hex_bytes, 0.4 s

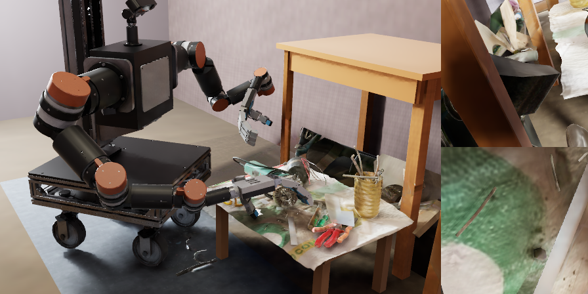R 169 820 1599, 27 96 -7, -92 28 27, 135, tips -101 -37 149, -160 -196 130, -129 -211 129, -102 -232 126. L 210 729 2291, 89 33 -30, -33 2 -95, 145, tips -104 35 147, -157 205 127, -127 222 126, -95 235 127. Camera 854, 0 34 94, 100 0 0

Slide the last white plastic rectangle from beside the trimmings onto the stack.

79D8017FD8008008000D580080080080080080080080080080080080080080080080080080000E800800800800800800800800800800800800
